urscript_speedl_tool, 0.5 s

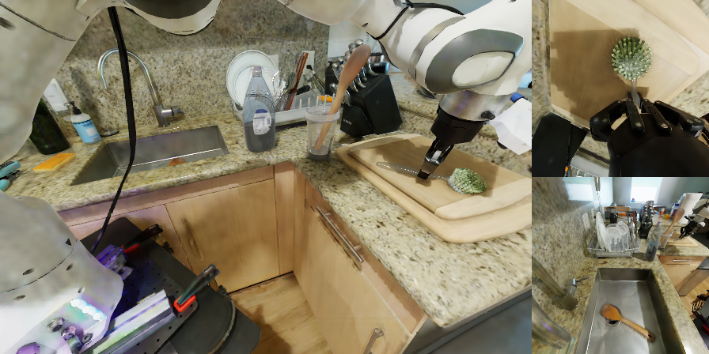R 368 305 450, 2 97 24, -70 18 -69, 17. Camera 516, -4 55 84, 100 7 0

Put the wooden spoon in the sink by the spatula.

speedl(in_tool([0.000, -0.001, -0.001, -0.01, 0.00, 0.00]), a=5)
rq_move(133)
